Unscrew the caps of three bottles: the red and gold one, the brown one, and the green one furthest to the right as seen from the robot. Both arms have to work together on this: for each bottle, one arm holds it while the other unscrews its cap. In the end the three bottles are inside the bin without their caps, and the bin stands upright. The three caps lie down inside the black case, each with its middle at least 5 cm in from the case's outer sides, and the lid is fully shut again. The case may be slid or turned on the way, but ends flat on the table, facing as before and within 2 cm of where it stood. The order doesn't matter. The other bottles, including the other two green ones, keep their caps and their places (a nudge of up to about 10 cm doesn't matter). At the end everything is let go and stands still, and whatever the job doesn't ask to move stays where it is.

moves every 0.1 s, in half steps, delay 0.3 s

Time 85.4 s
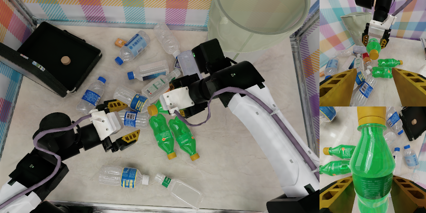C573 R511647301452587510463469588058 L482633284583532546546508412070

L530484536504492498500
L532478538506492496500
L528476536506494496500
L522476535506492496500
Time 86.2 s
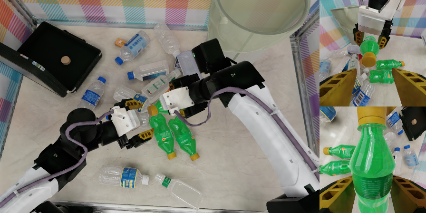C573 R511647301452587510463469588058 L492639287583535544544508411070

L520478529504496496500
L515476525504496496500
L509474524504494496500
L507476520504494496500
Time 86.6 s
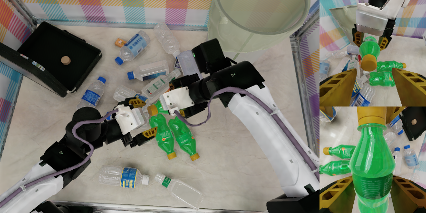C573 R511647301452587510463469588058 L494640289583535544544507410070

L507478520504496496500
L507478520504496496500
L505480516504496496500
L503490510
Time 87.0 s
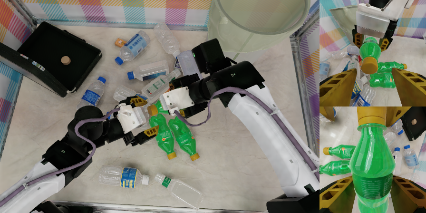C573 R511647301452587510463469588058 L494640289583535544544508411070

L500496506
hold
hold
hold
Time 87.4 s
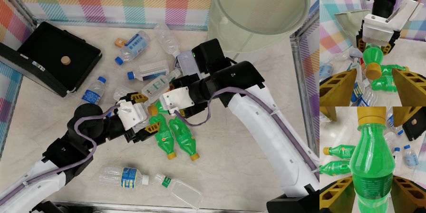C573 R511647301452587510463469588058 L495637291583532546546508412070

hold
L500502500500500500494
L500502500500500500494
L500502500500500500488
L498502500500500500488
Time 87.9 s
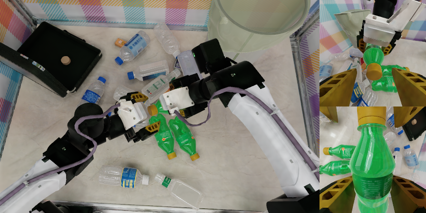C573 R511647301452587510463469588058 L495637292583532546546508412068

L498502500500500500488
L498502500500500500488
L498502500500500500488
L498502500498500500488
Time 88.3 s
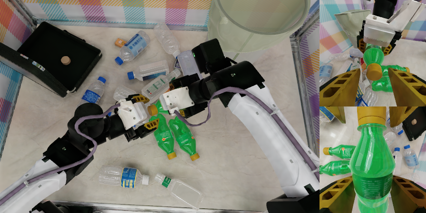C573 R511647301452587510463469588058 L495637292583532546546508412052

L498504500498500500488
L498502500498500500488
L498502500498500500488
L498502500500500502488
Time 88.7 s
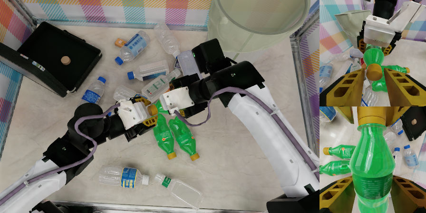C573 R511647301452587510463469588058 L495637292583532546546508412033

L498504500500500502488
L500504500498500502494
L500504500498500502494
L500502500461486478494
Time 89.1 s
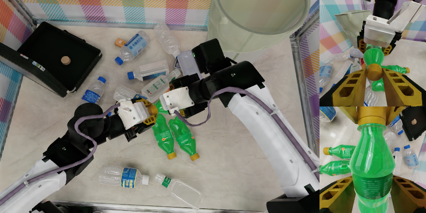C573 R511647301452587510463469588058 L495637292583532546546508412029

L498502500421470456504
L500502500388458438500
L500502498372452429500
L500502498364450426500
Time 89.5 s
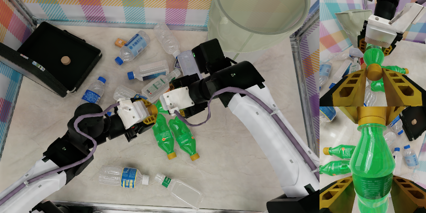C573 R511647301452587510463469588058 L495637292583532546551494414029

L500502498359448424500
L500502498359448422500
L500502498357448420500
L500502498357448420500
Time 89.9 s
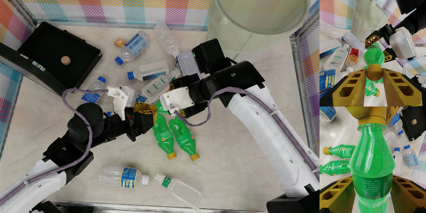C573 R511647301452587510463469588058 L495637292582532547555432451029

L500502498359448420500
L487496489399464442500
R494500496 L477492483436478464500
R492500496 L471490478467490482500
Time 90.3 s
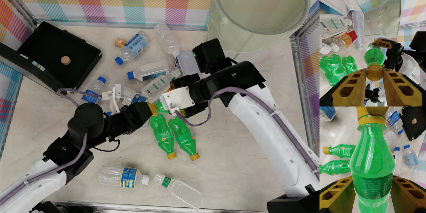C573 R512647302453588511463469588058 L495637293582533547525406521029

R494500496 L473490478483496491500
L471490478492498494500
L473494478
L473494476
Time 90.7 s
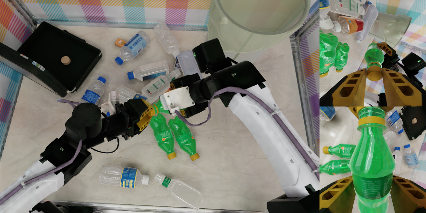C573 R512647302453587511463469588058 L493636292582533547508412546029

L474498473
L478506469494506500500
L476512469494506502500
L480514469494506502500
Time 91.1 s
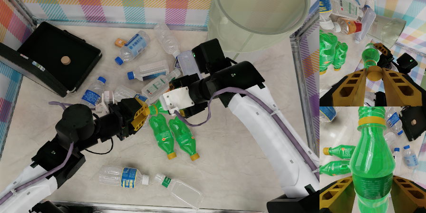C573 R511647301452587510463469588058 L490633292581531550505411546029

L486514471494506502500
L491512474494506502500
L493514476494506502500
L493514476496506502500
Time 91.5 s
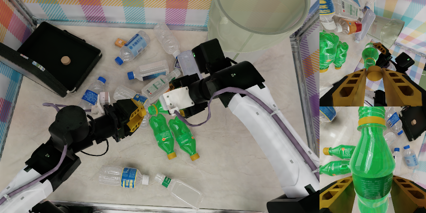C573 R511647301452587510463469588058 L488633291581531550505412547029

L493512478496506502500
L493510482498506502500
L497506488
L500504494
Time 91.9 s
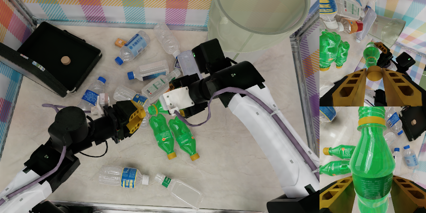C573 R511647301452587510463469588058 L487634289582532548506412548029

L500502496
hold
hold
hold
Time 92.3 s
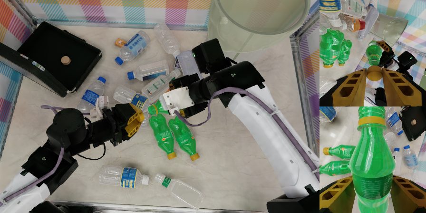C573 R511647301452587510463469588058 L487634288582533546507413549029

hold
hold
R509480520512506499500 L492504531501490510500
R520458539524512499500 L483510559503482518500
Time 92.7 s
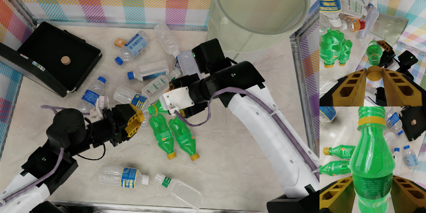C573 R511647301452587510463469588058 L487634287582533546508413548029

R523450545528514498500 L480508573505478522500
R529426556538518502500 L475508592507474526500
R534410566544522504500 L469514598508472532500
R534412566542524504500 L469516592506474530500
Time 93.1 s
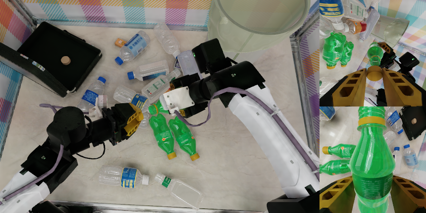C573 R512646303454588514463467587058 L485635291579536549510413548029

R534408566542524504500 L463520588504474532500
R536404568542526504500 L459522586504474536500
R534402566542526506500 L461522584504476534500
R538388566546526507500 L457524583502476536500
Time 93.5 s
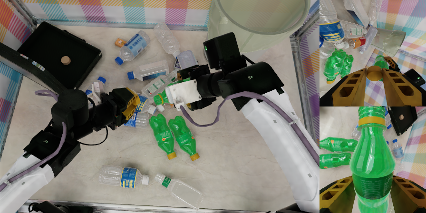C573 R517637308456584530470454584058 L481637302569544557517413547029

R542376562550528507500 L452530581500476538500
R539374560548526507500 L452528577500476536500
R541370558551528509500 L448530575500478538500
R543366556551528509500 L444532573498478540500
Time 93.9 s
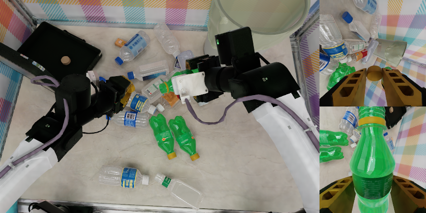C573 R522630314459580544477444580058 L476639313556553564525416547029

R545370550549528509500 L444532571498480538500
R549366547549530511500 L440534570498480540500
R553362547551532513500 L438538566496480540500
R553362545549532515500 L439536562494480540500
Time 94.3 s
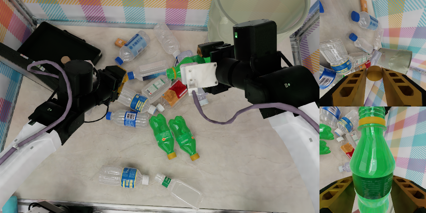C573 R527618319464572560484432572058 L470642323543560568534420549029

R557362553549534517500 L435536560494482542500
R560362563549536519500 L431538558492482544500
R556372563545534519500 L433538554492482542500
R554382575543534524500 L431540550490484543500
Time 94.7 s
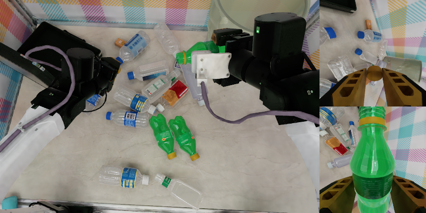C573 R534608323469562572494423563058 L463646330528567569544427553029

R553398585540536526500 L428540546488484543500
R551416595534534528500 L428538544488484541500
R550444607526534529500 L428538540488484541500
R548462613522532529500 L430540534486486543500
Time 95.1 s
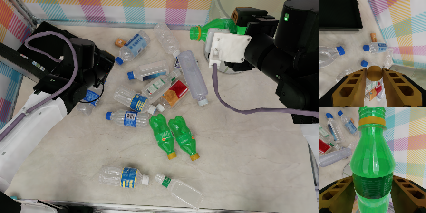C573 R541595329475549584508415552058 L455649337513572568552437557029

R548470613520532531500 L428542532484486543500
R537466588519526525500 L443536525488488535500
R541468584521526525500 L441536521488488535500
R545470586524526527500 L437536522486488537500
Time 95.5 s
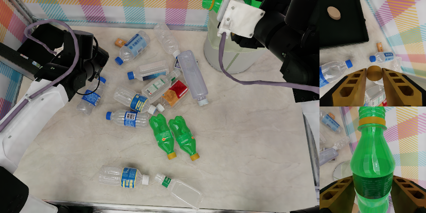C573 R547594343482544588524415547058 L446652343499575566559448561029

R556474599524528531500 L431536528484488539500
R549480585521524525500 L441532521486490533500
R551488583521524525500 L439534515484490535500
R551488581522524527500 L437536512482490537500
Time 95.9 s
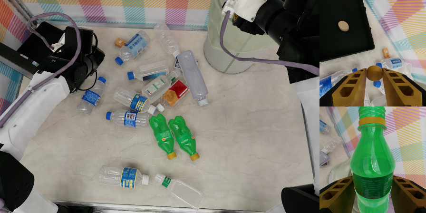C573 R552595353486540590537417543058 L440655346488577562564458565029

R559482591526526529500 L431538518482488539500
R552480577523522523500 L441538511484490533500
R554496573522524527500 L433544512480488533500
R554504571520526533500 L427550514478488535500
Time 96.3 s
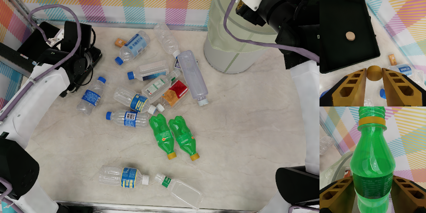C573 R558598363490538592548421538058 L433657349478578559567469567029

R550500567522524533500 L429548518480488533500
R552514565518526539500 L433562514480488529500
R547522559516528543500 L439566511481488523500
R535506550516524535500 L455552511487490517500
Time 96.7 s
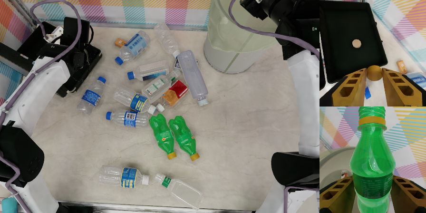C573 R564604370494537593561427533058 L426661352468578553568480571029

R529514546514522535500 L459552510489490513500
R526518543514522535500 L463550512491490511500
R528514538514522535500 L465552516493488510500
R528510536514518527500 L471548512493490510500
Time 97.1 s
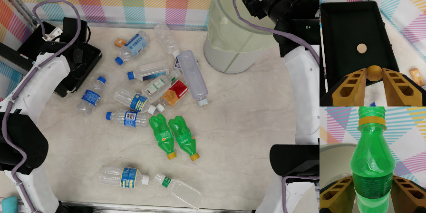C573 R568610375497538592574439528058 L420667354463580548567487573029

R526506533513514517500 L475544511492490508500
R524504531513512511500 L477538513494490508500
R520502529512510507500 L477536513496490508500
R518502529512508505500 L474542507494490508500
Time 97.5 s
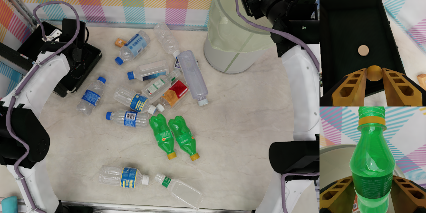C573 R569612376497538593583449523058 L417672355462581545566489575029

R518502529512508503500 L474544505492490508500
R518502529512508503500 L474542509494490506500
R515500525512508501500 L476540509494492506500
R513488517512506501500 L480534507494492506500
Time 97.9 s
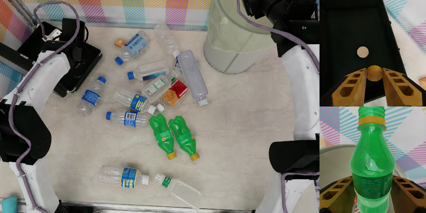C573 R570612376498537593584450522058 L416674356461581545565489575029

R509476510512504499500 L484530505496492506500
R504476504508502500500 L488528505496494506500
R500486500 L490528503496494506500
R500490498 L490528503494494506500
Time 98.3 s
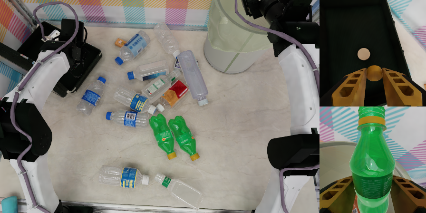C573 R572614380500534594585451518058 L414675357461581544564490576029

R500492498 L490528503494494506500
R498492498 L490526501496494506500
R498494498 L490516495496494506500
R498494498 L492504494498496506500
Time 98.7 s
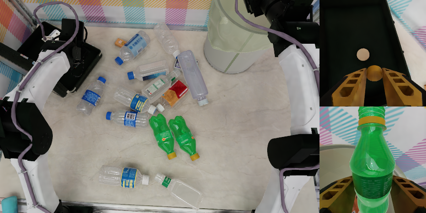C573 R572613380501533594585450517058 L414677358461581544564490576029

L494500496
L498502496
R498506498 L500502496
R498510498 L502504496
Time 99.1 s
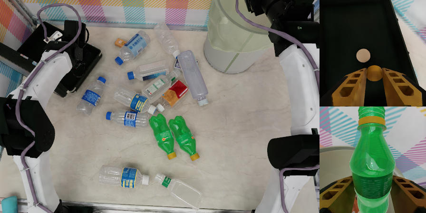C573 R572611380501532595585450516058 L413678358458580542563493577029

R498510498 L502504498
R498508498 L502504498
R498508498 L502504498
R498508498 L502504498
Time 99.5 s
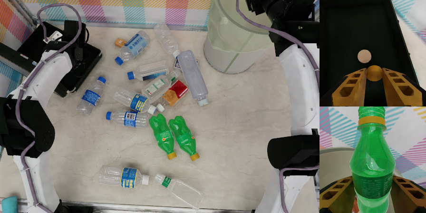C573 R572611380501532595585450516058 L413678358457580542562493578029

R500508498
R498508498
R498508498
R500524494490500501500 L500504498498500498514
R499538488482500499500 L502502498498500498513
R499550484476500499500 L502502498500500498508
R499556482474500499500
R499540488480500499521
R500524494488500501521
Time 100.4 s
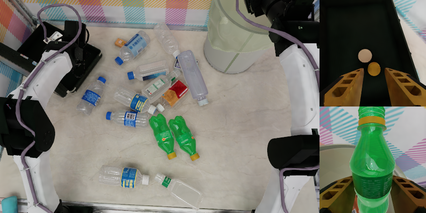C573 R572615379501538593585451519058 L412679357457580541562494578041

R500510500494500500513
R500504500
hold
R500504502
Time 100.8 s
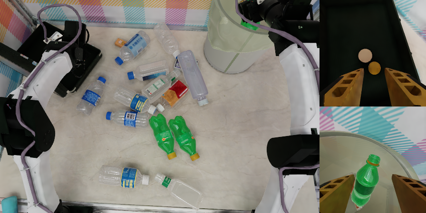C573 R572619377501545589585453523078 L412679357457580541562494578041

R500504502 L516472493502504500500
L529446482506506502500
L525444485506506502500
L537412482510510503500
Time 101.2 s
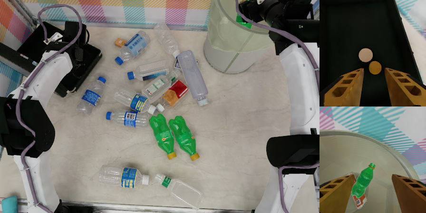C573 R572620377501545589585453523078 L412680357457581540562494578041

L545382485516512503500
L537392486514510503500
R500458492512500499500 L545392479514520501500
R499418486522500499500 L552400471510528499500
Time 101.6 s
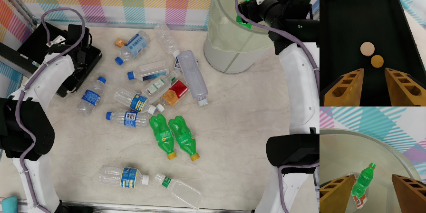C573 R572620377501546589585453523078 L416677353458581540565495576041

R499390480528500500500 L558412469508538498505
R496354472536500500500 L565410482512544493505
R496352472536500500500 L550426497514534495500
R496348470538500500500 L544434504516532495500
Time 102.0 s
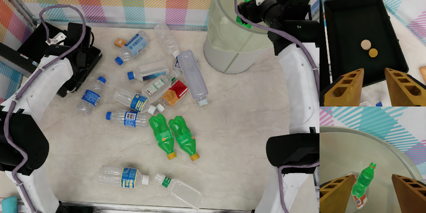C573 R572622377501546589585453524078 L422668348462581545571494570043

R482360457532498504500 L548438501516534493500
R467372442525496509500 L556432495516540493500
R458378432521496513500 L562420495520542491500
R441388421515494515500 L562414497524544491506
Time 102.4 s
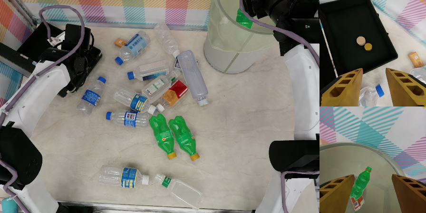C573 R572609375501537593585451519078 L428665345471582549580492560045

R431406412509492520500 L562416495524544493506
R431428408501492520500 L560420495524544493500
R450448423499496516500 L552428501524536495500
R454468422493498518500 L552428499524536495500
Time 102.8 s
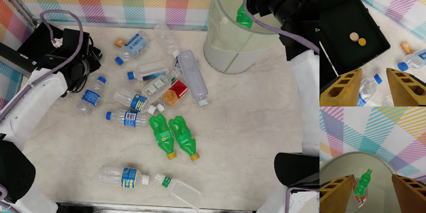C573 R566599367497534594588456519078 L434661341483582555588488546051

R451484415487498521500 L554428495526538495500
R447494405481500525500 L557424489526542493500
R457482420489500519500 L550424495526534493500
R458486424487504525500 L554418493528538492506
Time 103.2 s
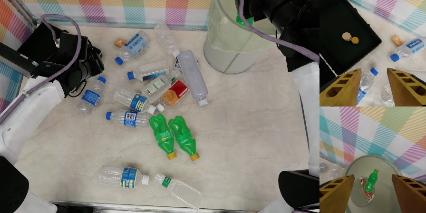C573 R558597358492538592590464523078 L439658338493581558593485533051

R456500426482508529500 L559418485532544494506
R462506434481508525500 L557424483528542494500
R454518438476510529500 L563418478532546494500
R455528442474512534500 L569412476538550494500
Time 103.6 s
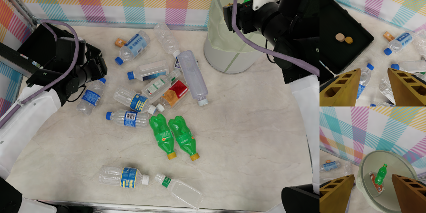C573 R550599350488546588594476525078 L443655334502579562596482519056

R453538449470516538500 L572412462540556494505
R451548455466518540500 L576408458542560494505
R454556461464522540500 L574404458546560493505
R454568467462526538500 L574408456548562495500
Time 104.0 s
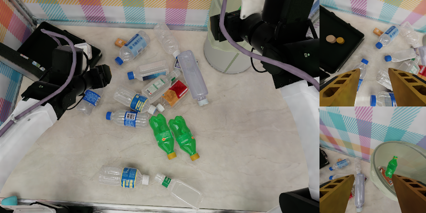C573 R542605345484555582597493523078 L449652327516575564598480500058

R450578473460528536500 L571412450548562495500
R450584473458530532500 L569412448550560495500
R452580471458532530495 L567412444552560495505
R456572466460534528495 L567412442554560495505
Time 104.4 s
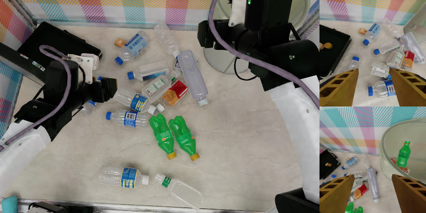C573 R535614340482565573598514512078 L457647318533568566594479474063

R458570462461536526500 L565414438556558495505
R460570458459538524500 L561418436556558495500
R461572456459540520500 L558420433558558495500
R463574454459542518500 L554420431558556493500
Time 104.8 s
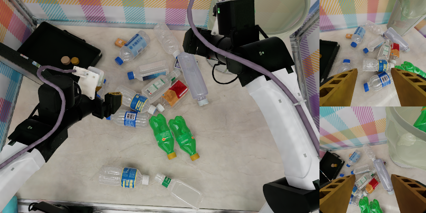C573 R528626338481576562595529493074 L463643308549558564585484450068

R467574448459544514500 L552424427560556493505
R469572446459544512500 L550426423560556493505
R482548457470534508500 L541430446552544493500
R486546457472532506500 L532434470542530494500
